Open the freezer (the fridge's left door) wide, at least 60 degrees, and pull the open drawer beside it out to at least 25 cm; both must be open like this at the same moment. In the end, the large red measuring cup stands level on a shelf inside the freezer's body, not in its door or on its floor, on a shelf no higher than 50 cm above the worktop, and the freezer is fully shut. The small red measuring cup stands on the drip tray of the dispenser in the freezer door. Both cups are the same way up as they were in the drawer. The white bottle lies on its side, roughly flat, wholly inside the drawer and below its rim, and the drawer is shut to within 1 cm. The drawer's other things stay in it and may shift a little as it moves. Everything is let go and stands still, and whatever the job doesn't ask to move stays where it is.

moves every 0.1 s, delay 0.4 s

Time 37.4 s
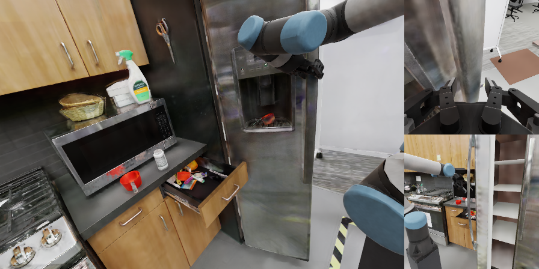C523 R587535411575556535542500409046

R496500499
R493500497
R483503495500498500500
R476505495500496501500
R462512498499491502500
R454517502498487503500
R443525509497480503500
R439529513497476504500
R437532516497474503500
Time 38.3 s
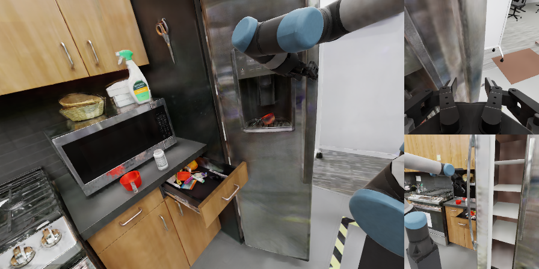C523 R578536410572557539547501412046

R437532516497474503500
R437533516498474503500
R436534515498473504500
R436534515499473503530
R436534515500473503530
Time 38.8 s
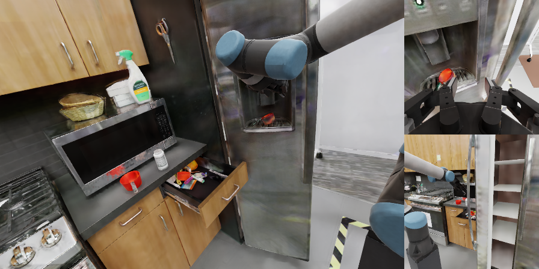C523 R551547416551562560575502434046

R436534514501473502527
R436534513502473503514
R436534512503472502500
R436534512503472503500
R436534512504472502500
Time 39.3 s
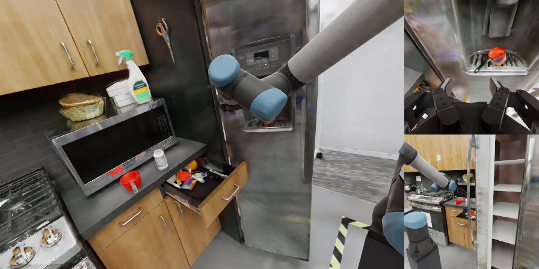C523 R524559423521564574594507467068

R436533512505472502500
R436533511507471502500
R436534511507471502500
R436534510508471503500
R437534511509471503500
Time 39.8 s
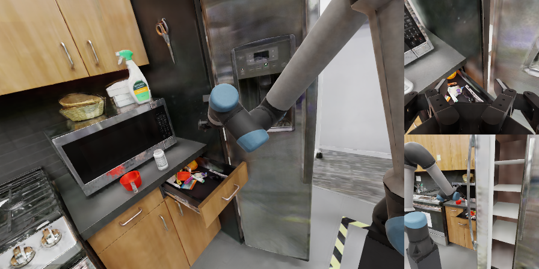C523 R491575430480559579598512516076

R437534510511470503500
R438535510512470502500
R444533507512473502500
R451530506511476502500
R466522504508483501500
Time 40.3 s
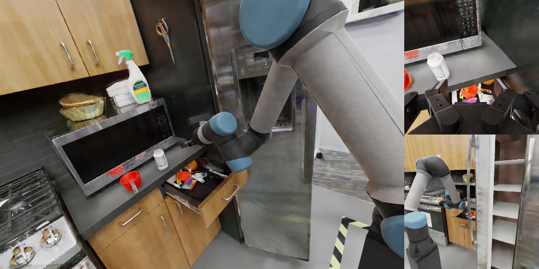C523 R461589436442546567579510561076

R477516504505488501500
R491509502502495500500
R497506501
R502503500
R501503500
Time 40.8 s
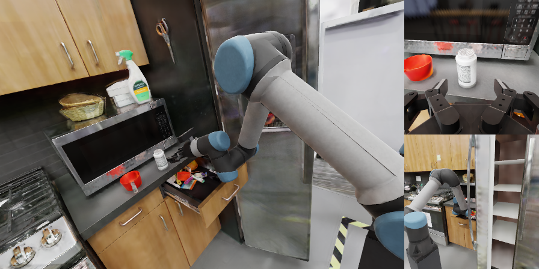C523 R440599438421535550553500585076

R501503499
R501502499
hold
hold
hold
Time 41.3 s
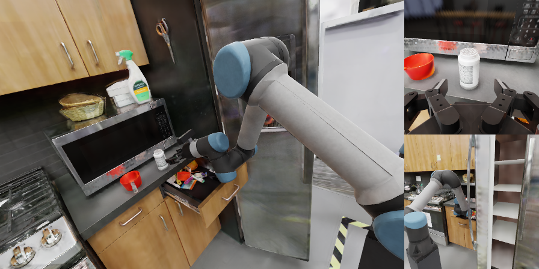C523 R439600439420534549552500586076

R495503502
R490505505
R478510510
R470513514
R466515516
R468514515
R472512514
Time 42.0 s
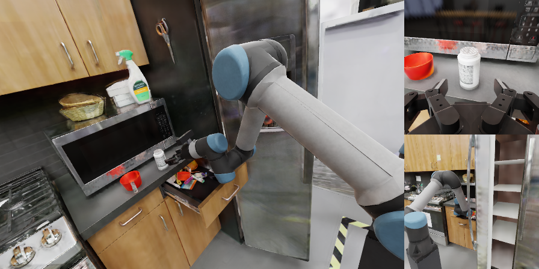C523 R436602441420534549552500586076

R474511513
R482509510
R487507506
R494503502500500500460
R496501500500500500460
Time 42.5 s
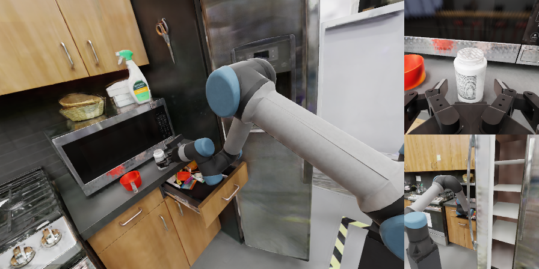C523 R423608448420534549552500586076

R498501499500500500460
R498501500500500500460
R499498499500500500460
R500494499500500500460
R501486498500500500460
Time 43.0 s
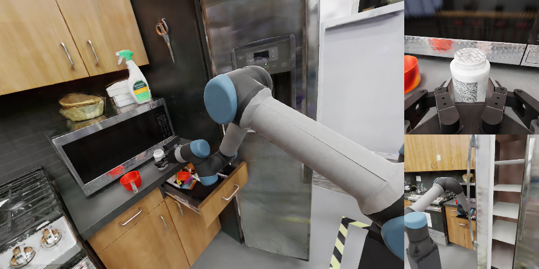C523 R420609450420534549552500586053

R501479498
R501479498
R501483499
R500490500
R500493500
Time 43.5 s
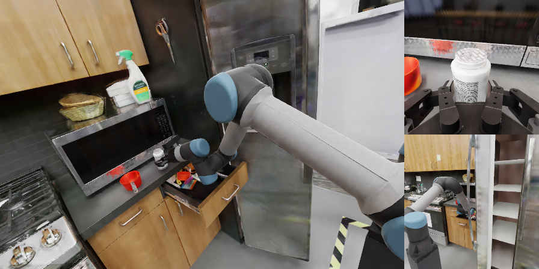C523 R420607449420534549552500586049

R500495500
R500495500
R500495500
R500495500
R500496500
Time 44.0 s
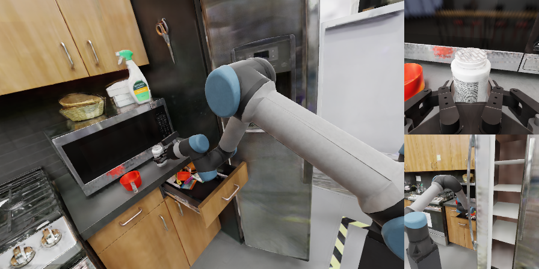C523 R420603449420535549552500586049

R500497500
hold
hold
hold
R504500499498501497490
R509500497497501493490
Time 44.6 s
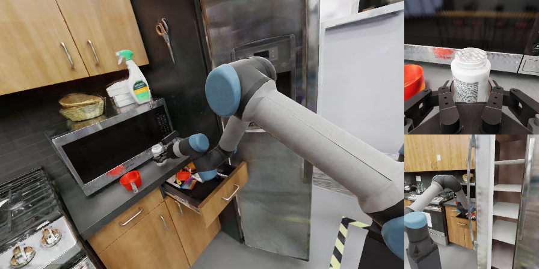C523 R420602449420534549552500586049

R519501493495501485490
R526502490494500479490
R536505487491500473490
R540508486490500470490
R543516486489499468490
R543522487488498468490
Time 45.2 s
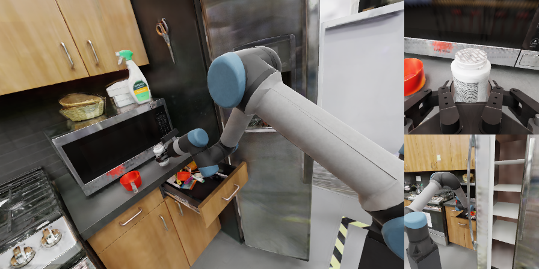C523 R426603446427550547552496585049

R544530486487497468490
R545533486486496468490
R546538487485496468490
R546539487483496468490
R548542486482496468490
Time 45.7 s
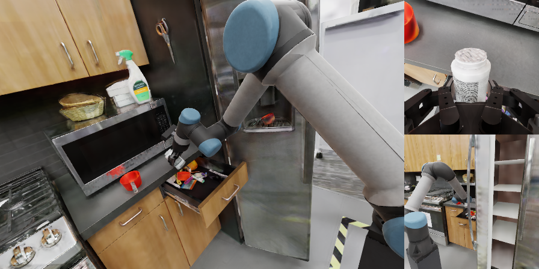C523 R443610440457583534547488587049

R550544486481496468490
R545545487483497472490
R538545490485497476490
R525541493490498485490
R516538496493499490490
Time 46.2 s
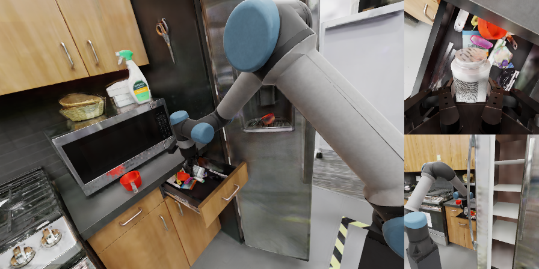C523 R467629432509600504535493594049

R507530499497500496490
R503525500
R501516501
R502511500
R501506500500500499521
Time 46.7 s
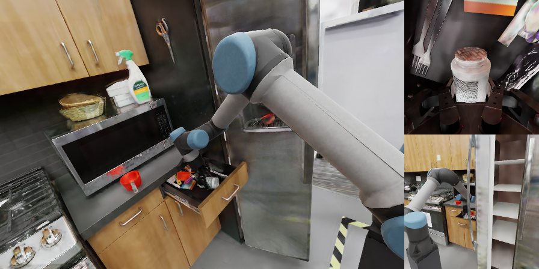C523 R478646429532594490531500595049

R501505500500500500521
R501505500499500500521
R502504500499500500513
R501503500
R501503500
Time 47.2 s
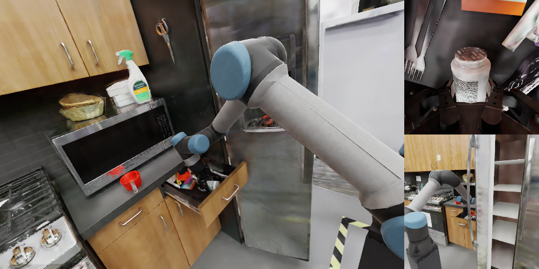C523 R478649429532594490531499595056

R501502500
hold
hold
hold
hold
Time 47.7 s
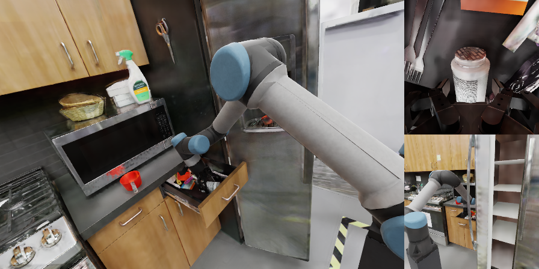C523 R478650429532594490531500595069

R500495499
R500488499
R501474497501501501500
R501464495503501502500
R504456485507504507460
R506453477510505511460
R509457466514508518460
R510463460517509521460
R513474456517510522465
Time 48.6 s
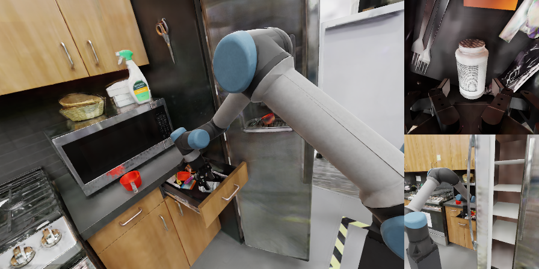C523 R479639427530595492533498594067

R513480457516509521475
R513491460514508520490
R512497462514508520500
R509507467511507519500
R506512471510507518500
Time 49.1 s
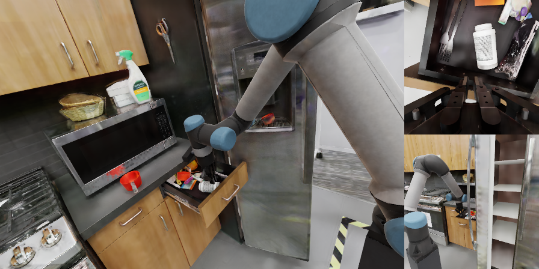C523 R485626409500599514548488587001

R502520477508506517499
R500524480507506517499
R497529484506504517499
R496531487505504516499
R493530493504503514499
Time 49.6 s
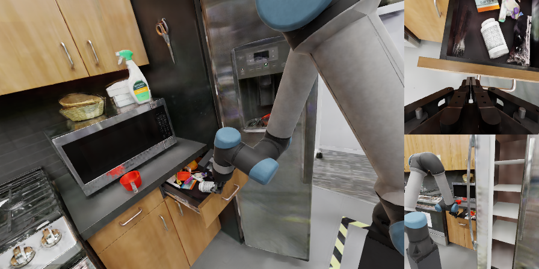C523 R489629394475591533562489578001

R491526497504503512499
R487519505503501509499
R484514510503501506499
R476508520502500504499
R470506525503500504499
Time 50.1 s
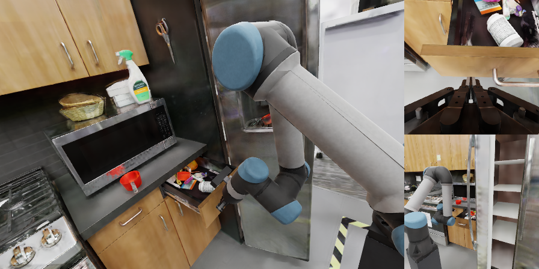C523 R487642390456579543568498573001

R462504534505500505499
R457504538506500506499
R500500500500500500499
R500500500
R523499480497500497499
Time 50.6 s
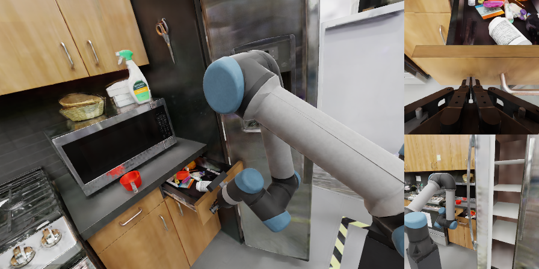C523 R476647399450573547569500573001

R498499502
R499498501
hold
hold
hold
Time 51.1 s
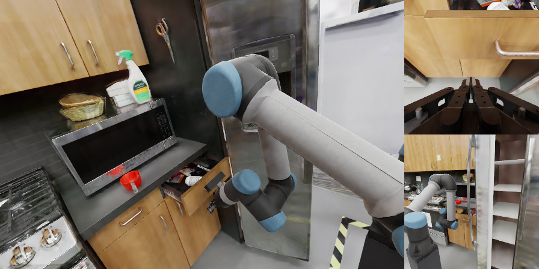C523 R476647399450573547569500573001

R493498505
R487497510
R479498518502500502499
R476499521503500503499
R477501520504500504499
R481502517503500503499
R487503512
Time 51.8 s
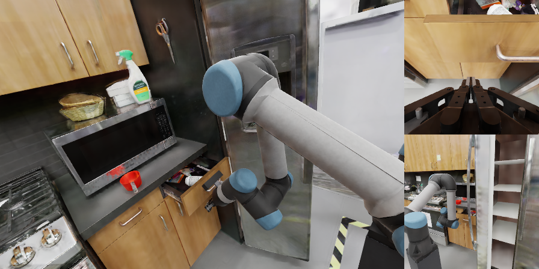C523 R473647402450572547569500573001

R490503509501500501499
R492503506
R493503505501500501499
R492503506
R491503507501500502499
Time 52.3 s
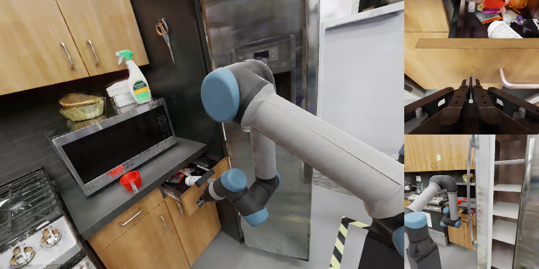C523 R464647410447568550569500573001

R486503512502500502499
R483504515503500503499
R476504521504500504499
R473505524504500504499
R465505531505500505499
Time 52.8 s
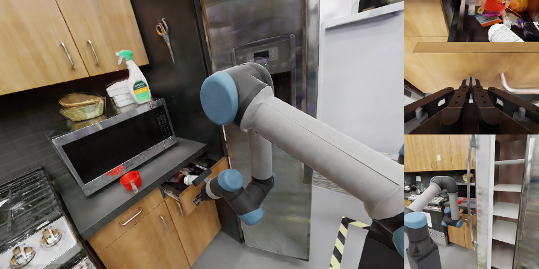C523 R460647414445565552569500573001

R461506534505500506499
R460506535505500507499
R462507534505500506499
R467506529504500503499
R471505526
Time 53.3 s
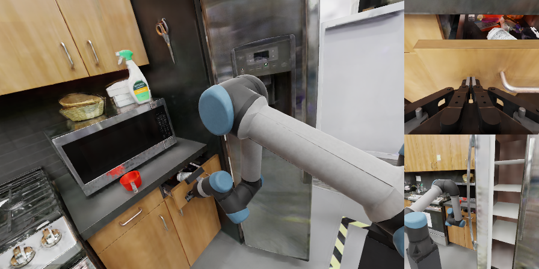C523 R447648427440557557569500573001

R478504519
R482504516
R489504509
R492504506
R497504502
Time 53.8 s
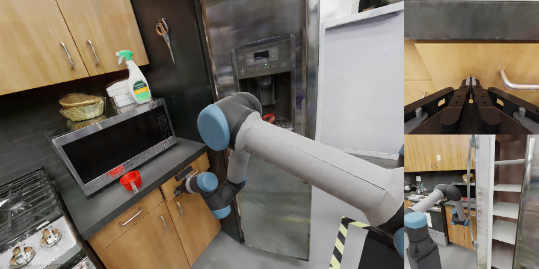C523 R432649441437550560569500573001

R498503500
R500503499
R500503499
R500503499
R500503499
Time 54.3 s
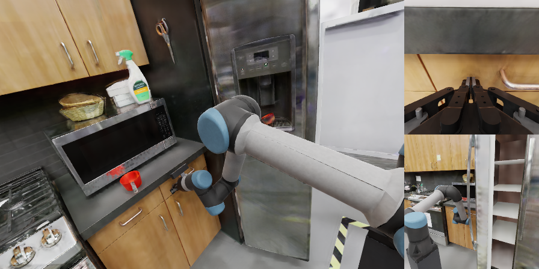C523 R428649444437550560569500573001

R500502499
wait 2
R504500496
R507498492
R508490480500501501499
R507481472501502501499
R501470457502504501499
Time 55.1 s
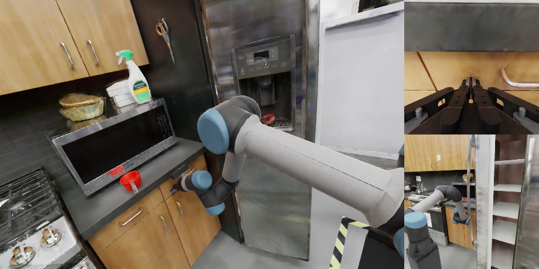C523 R429650444437551559569499573001

R495464450503505500499
R487457442503506501533
R484455442503507501533
R481454441503507502531
R480453441503507502518
